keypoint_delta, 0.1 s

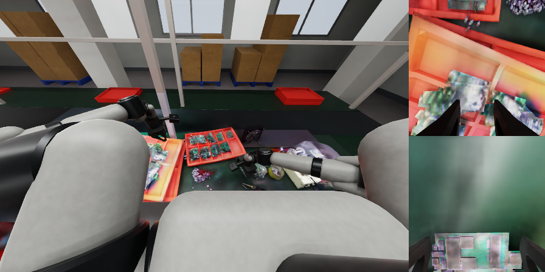R 245 649 341, 1 100 1, -32 0 95, 77. L -198 419 394, 19 98 5, 27 0 -96, 29. Base. Camera 669, 1 72 70, 100 -1 0

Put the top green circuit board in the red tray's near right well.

R500503499500499501500499501 L500500500501500496499499504 B500500500
